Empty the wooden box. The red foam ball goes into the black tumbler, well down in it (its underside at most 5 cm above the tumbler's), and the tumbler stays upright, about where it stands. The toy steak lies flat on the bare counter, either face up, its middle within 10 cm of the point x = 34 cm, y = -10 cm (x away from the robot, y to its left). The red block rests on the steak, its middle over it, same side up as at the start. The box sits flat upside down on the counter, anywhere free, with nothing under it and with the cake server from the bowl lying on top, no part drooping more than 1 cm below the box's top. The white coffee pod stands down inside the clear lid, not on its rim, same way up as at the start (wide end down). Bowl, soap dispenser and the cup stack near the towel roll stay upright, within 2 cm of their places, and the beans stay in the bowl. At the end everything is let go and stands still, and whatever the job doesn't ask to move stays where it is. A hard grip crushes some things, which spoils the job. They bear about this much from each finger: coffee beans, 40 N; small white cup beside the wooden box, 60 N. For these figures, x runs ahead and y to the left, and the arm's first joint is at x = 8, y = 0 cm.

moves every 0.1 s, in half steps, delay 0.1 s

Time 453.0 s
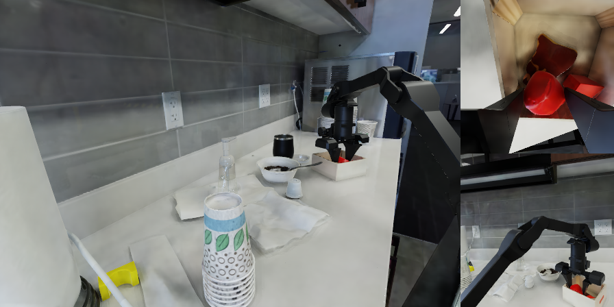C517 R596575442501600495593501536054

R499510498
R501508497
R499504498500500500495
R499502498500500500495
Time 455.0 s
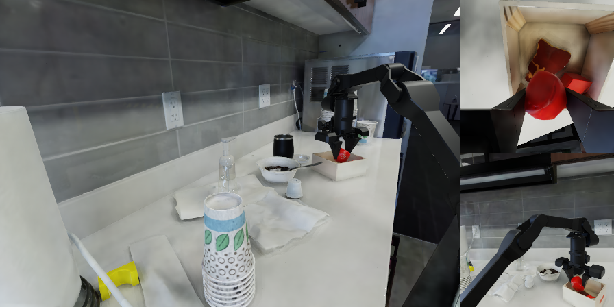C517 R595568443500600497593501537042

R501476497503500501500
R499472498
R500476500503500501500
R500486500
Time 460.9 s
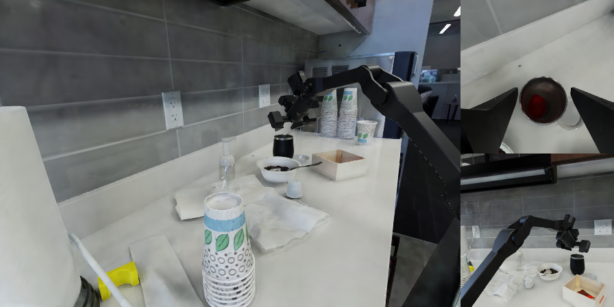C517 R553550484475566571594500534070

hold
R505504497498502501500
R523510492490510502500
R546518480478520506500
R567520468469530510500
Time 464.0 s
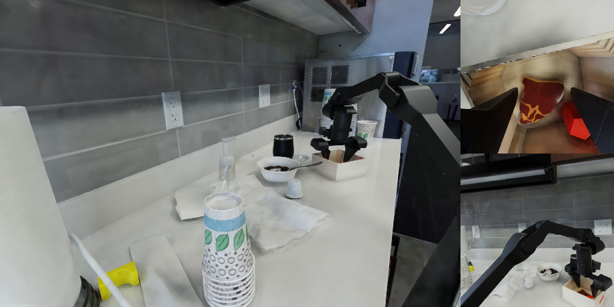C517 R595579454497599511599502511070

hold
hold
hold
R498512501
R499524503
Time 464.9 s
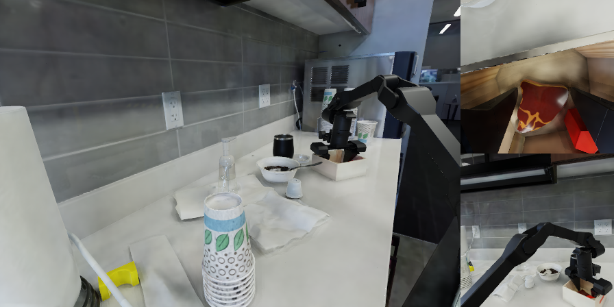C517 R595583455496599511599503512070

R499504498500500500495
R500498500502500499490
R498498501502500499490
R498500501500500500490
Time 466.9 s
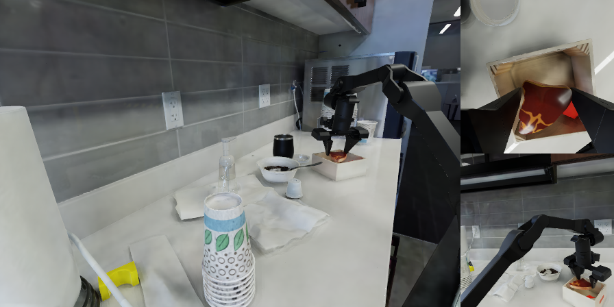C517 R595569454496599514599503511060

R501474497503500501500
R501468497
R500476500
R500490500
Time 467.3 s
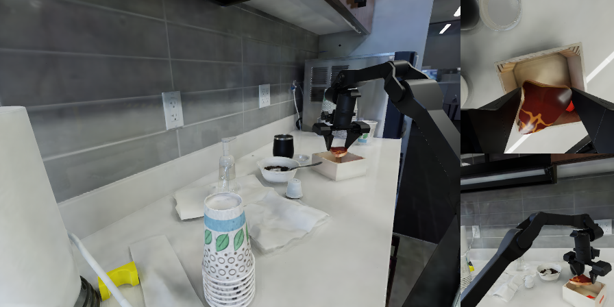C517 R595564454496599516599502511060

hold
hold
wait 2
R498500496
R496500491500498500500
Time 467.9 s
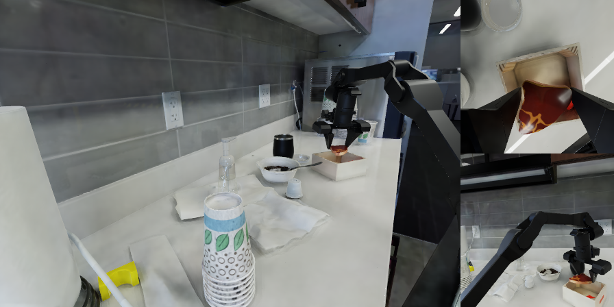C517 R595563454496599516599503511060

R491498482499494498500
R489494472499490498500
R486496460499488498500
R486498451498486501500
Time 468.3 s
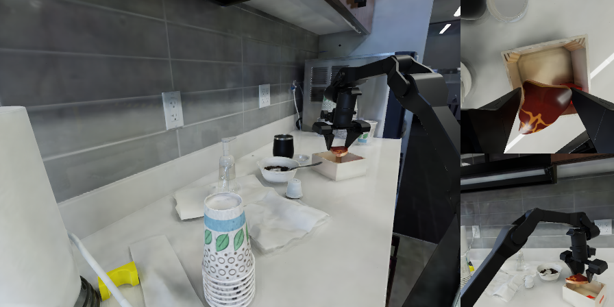C517 R594563449495599515599502516060

R485500445498486501500
R483502435497484499500
R486508429499484498500
R486510423499482498500
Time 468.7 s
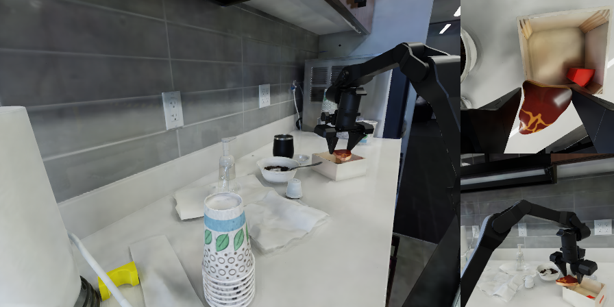C517 R591563437494599513597502526060

R489514421498482501500
R492516422498482501500
R495518423497484499500
R494520427497486499500
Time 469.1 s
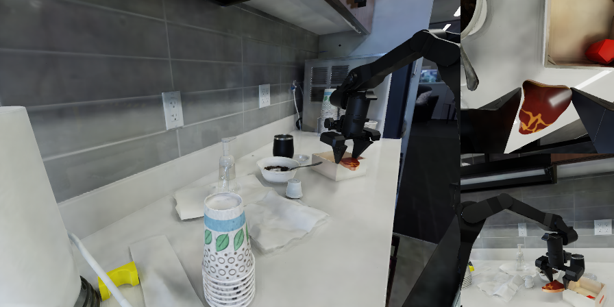C517 R589566421492599511592503538060

R496520435500488500500
R499518447500490500500
R499512461500492500500
R498506477
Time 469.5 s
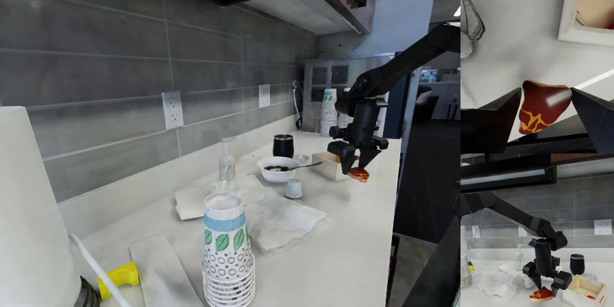C517 R589569409492599510589503545060

R500502491
hold
hold
hold
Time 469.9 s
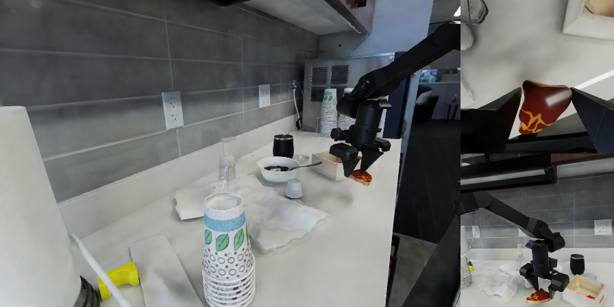C517 R589570407492599509589503546060

hold
R500512500
R498524501
R500528500
R500530500
R500530500
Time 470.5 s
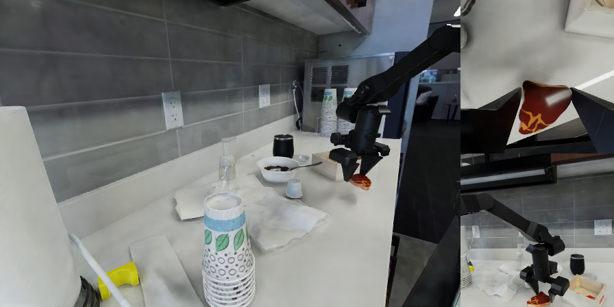C517 R589574407492599510589503546060

R500530500
R500526500
R500522500
R500520500
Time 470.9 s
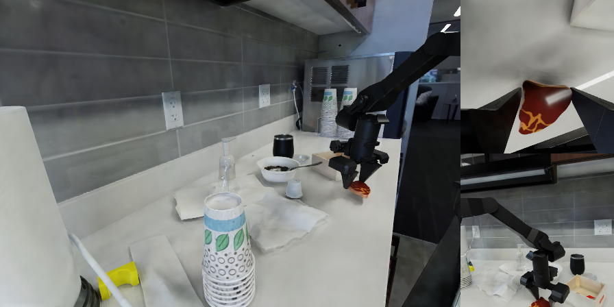C517 R589579407492599510589503546060

R500520500
R500520500
R499516498
R500512500
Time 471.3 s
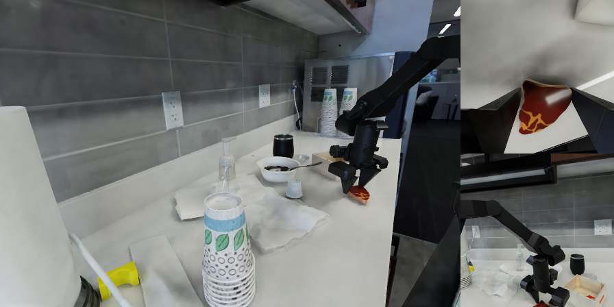C517 R589583407492599510589503546060

R502508499
R502504499500500500514
R500502500498500501512
R500502500500500500507
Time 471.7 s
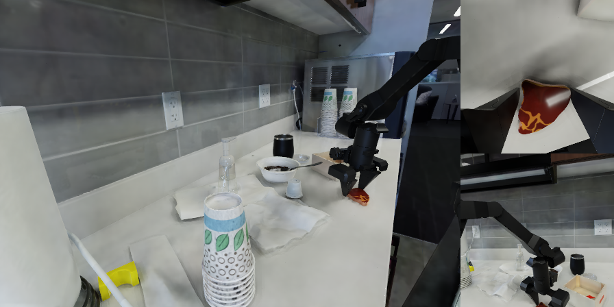C517 R589584407492599510589503546070

hold
hold
hold
hold
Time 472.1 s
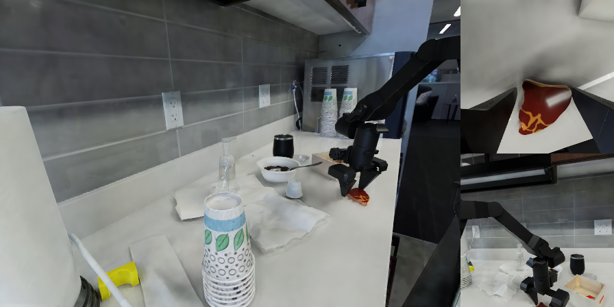C517 R589585407491599510588503547072

hold
R500488500
R500476500
R500478500
R500478500500500500495
R500474500500500500495
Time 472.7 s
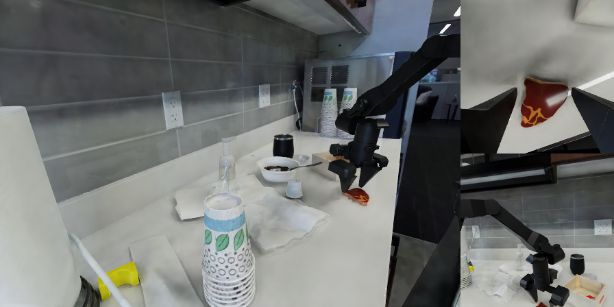C517 R589581407491599509588503547070

R499482503500500500490
R499494503500500500490
R500500500500500500490
R499500498500500500490
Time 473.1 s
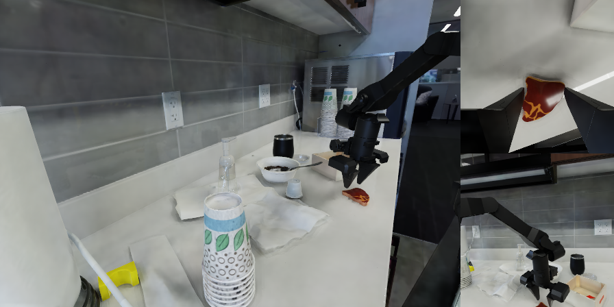C517 R589578407491599509588503547052

R500500500500500500490
R500500500500500500491
R502500499500500500495
hold
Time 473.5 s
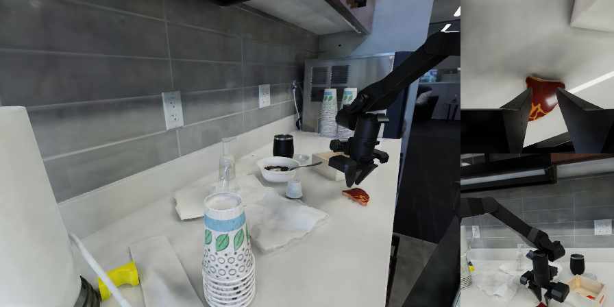C517 R589578407491599509588503547034

hold
R500500500500500500495
hold
hold
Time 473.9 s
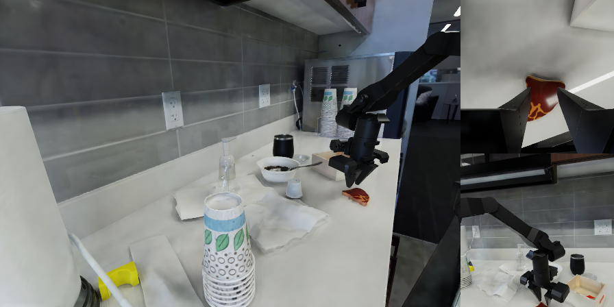C517 R589578407492599509588503546033

hold
hold
hold
R500498504500498500500
R502492514501492497500
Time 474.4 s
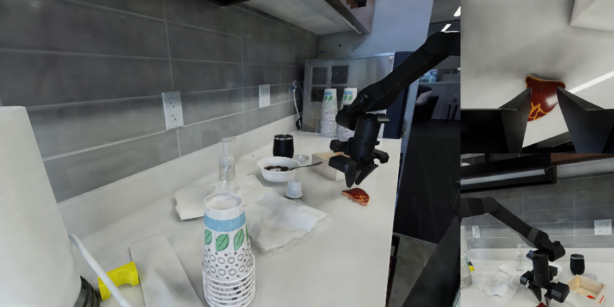C517 R589578407492599509588503547033

R504482531502482495500
R505474544502474490500
R509468556503468488500
R512462563504462485500
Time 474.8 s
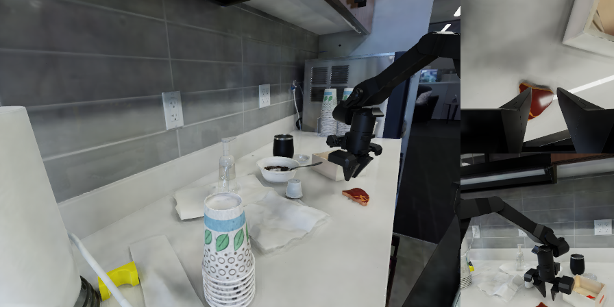C517 R590575414494599510581499558033

R514460567504458485500
R516458567503454483500
R519456568500452482500
R520458566500450480500
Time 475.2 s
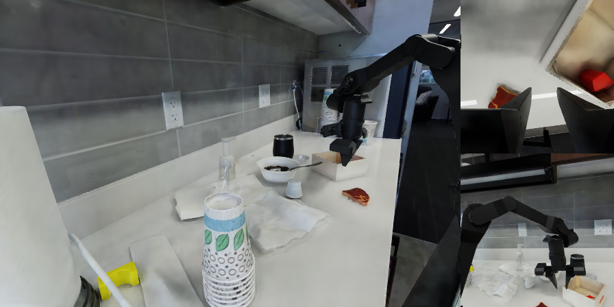C517 R592567428501599511560491580033

R519460559500452480500
R522464551498454481500
R522468547496456482500
R521472541497460484500
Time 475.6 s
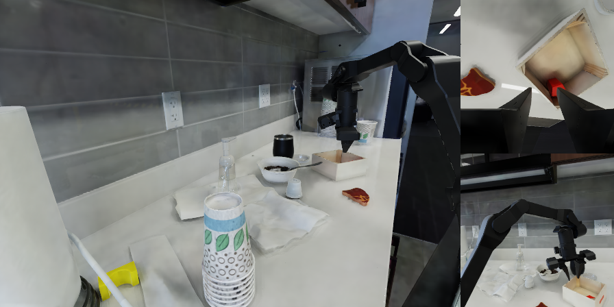C517 R596559440509599512529486595033

R519476531498464486500
R516482524497470488500
R512488516496478491500
R507494510497488495500
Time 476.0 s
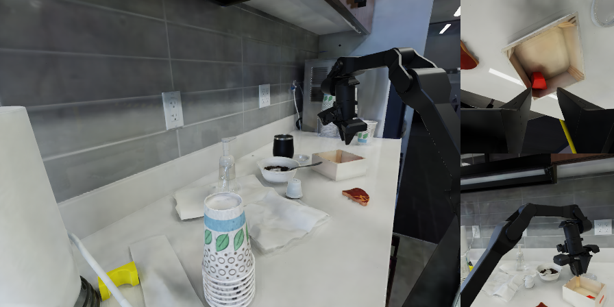C517 R600555446515598512505487599033

R502496504
hold
hold
hold
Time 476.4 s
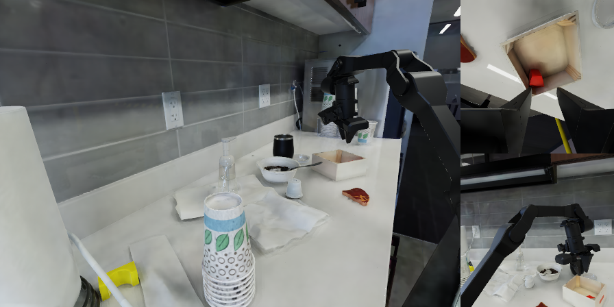C517 R600554447516598512501488599033

hold
R502526504498504505500
R503584507492512517500
R505630506488518526500
R505616502489516523500
R502554499494508512500
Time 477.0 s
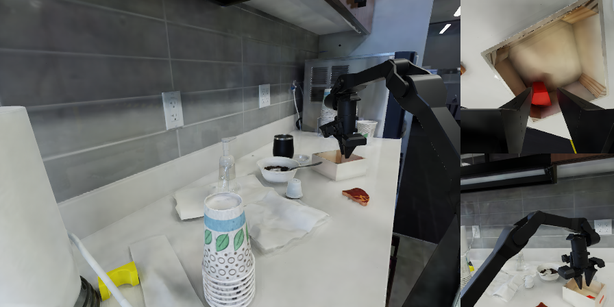C517 R601571448506600506510494599033

R500510500
hold
hold
hold
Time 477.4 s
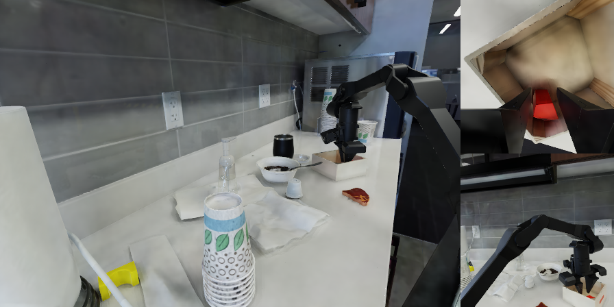C517 R601575447503600504513496599033

hold
R504500500499494494500
R508502498498490487500
R517502499498490487500
R525504501498492490500
R523504502497496495500
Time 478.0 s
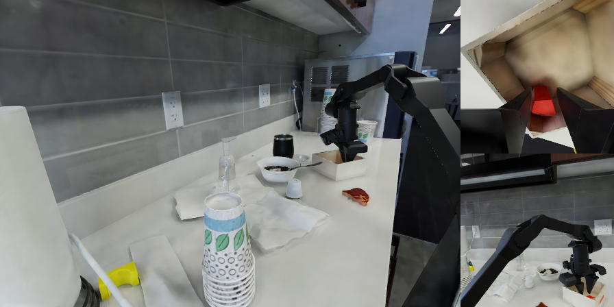C517 R603575447508600504508495600033

R512502501
R502502499500500500494
R500502500500500500494
R500500500500500500488
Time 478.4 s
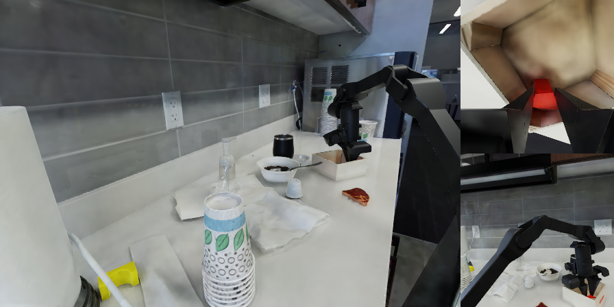C517 R606576448511599503506496600027

R498502501500498500494
R499500498500500500488
R500500500500500500488
R500500500500500500494
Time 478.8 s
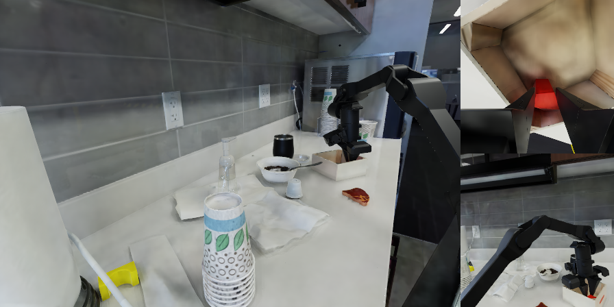C517 R606576448511599503506496600024

R500500500500500500488
R500500500500500500494
R500500500500500500494
R498488501501500502494
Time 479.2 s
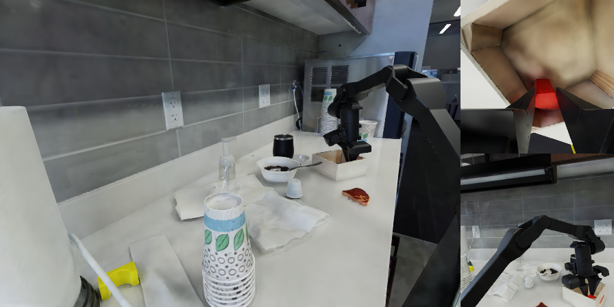C517 R606576448511599503506496600023

R496476502503500501504
R496470502
R496470502
R496476502502500499500
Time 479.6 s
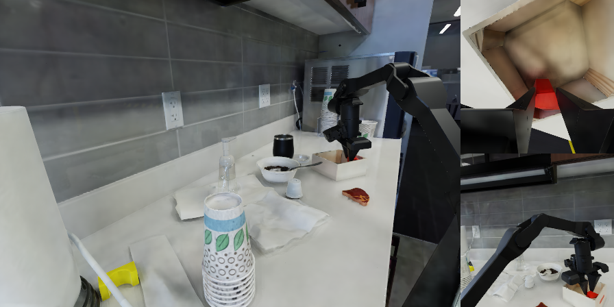C517 R606571448510599505505495600023

R498476501504500500500
R500474500
R500470500504500500500
R502468499506500499500
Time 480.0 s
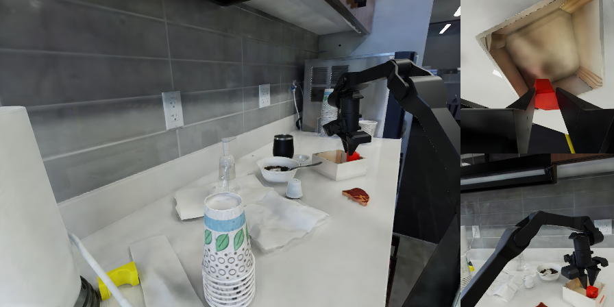C517 R605566449510599507505493600023

R500470500
R500470500506500499500
R500470500506500499500
R500476500
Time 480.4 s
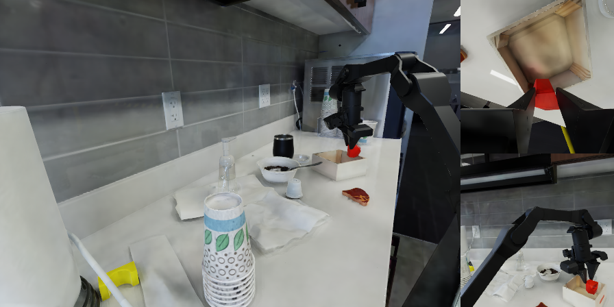C517 R605560449510599511505489599023

R501476502504500500500
R500472500
R500470500504500500500
R500468500506500499500
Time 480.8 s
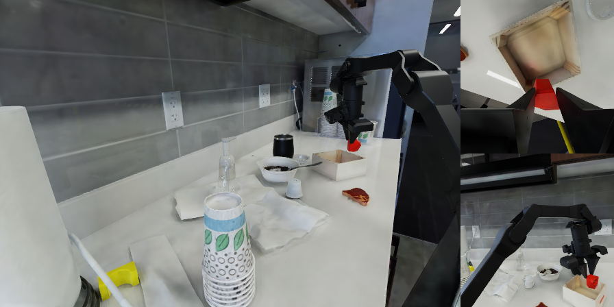C517 R605555449510599514505486599023

R500484500
R501494502
hold
hold
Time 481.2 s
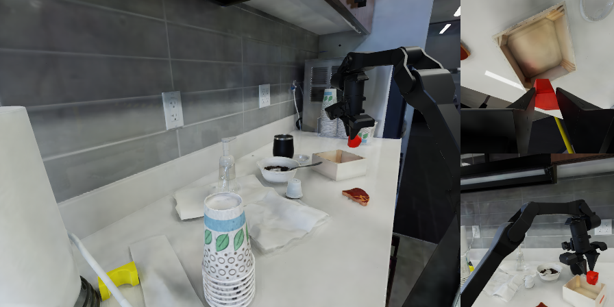C517 R605552449510598516505484599023

hold
R497500499
R492500493498496501500
R485504483498492501500
R476506474497486499500
R470508465497482499500
R468512455496480500500
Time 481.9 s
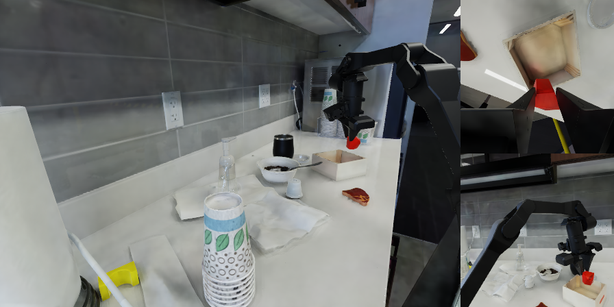C517 R603553446510598515501485599023

R466516447495478498500
R465520439495476498500
R466524432495474498500
R469530426495474498500
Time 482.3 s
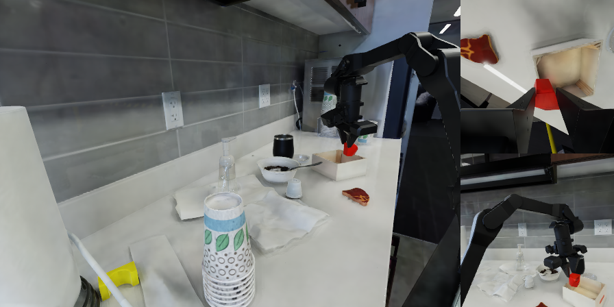C517 R595556434508599513483488598023

R474532422495474498500
R478534420495474498500
R480536421495474498500
R486536423496476500500
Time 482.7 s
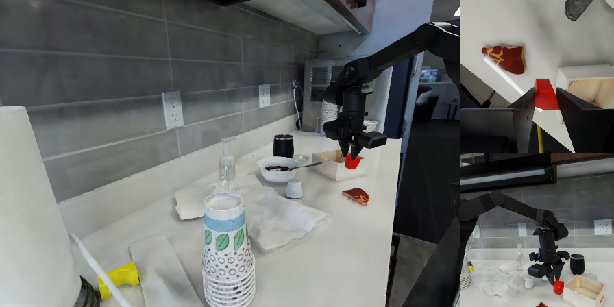C517 R591561420507599511468492594023

R490536427496478500500
R493532435497482499500
R497526446497484499500
R497520461497488499500
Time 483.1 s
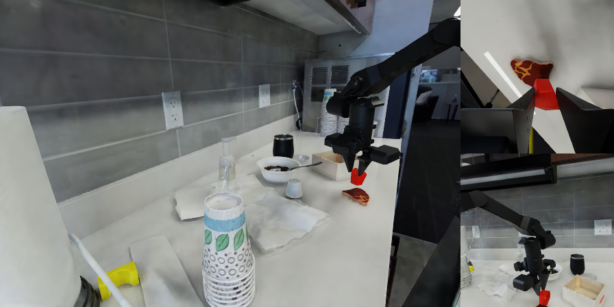C517 R588568405505599509453494588023

R499512478500492500500
R498506490
hold
hold
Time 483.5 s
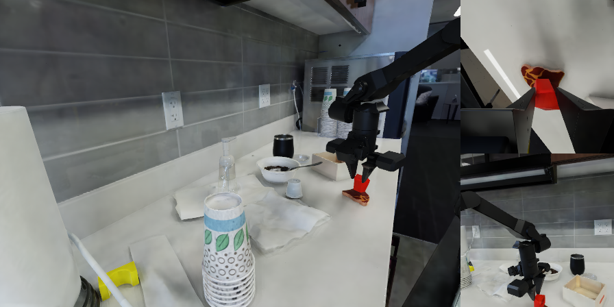C517 R588570401505599509449495586023

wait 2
R501510502498496501500
R500518504500490500500
R500522504499488498500
R498520505500488500500
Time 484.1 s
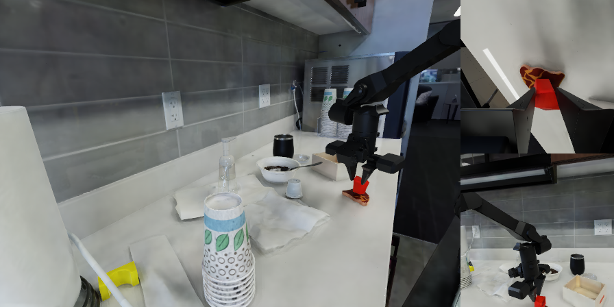C517 R588572401505599509445495584023

R499516503500492500500
R500510500
R501506497497500499516
R501506497497500499516
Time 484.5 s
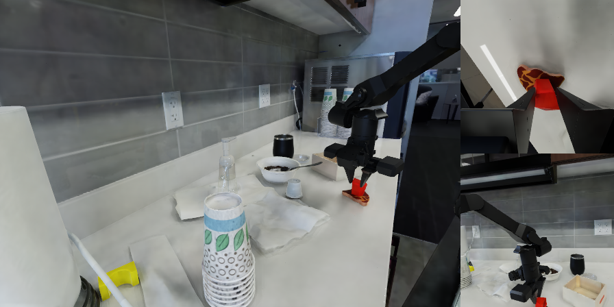C517 R588574402504599510441494581026

R502504499498500501509
hold
R500488500500500500540
R500474500502500499540
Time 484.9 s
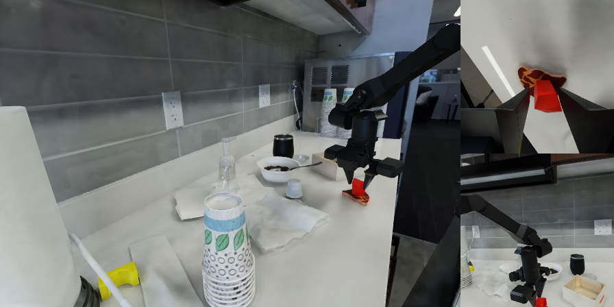C517 R588575402504600509442495581045

R498468501500500500534
R500470500500500500512
R500470500
R501470502
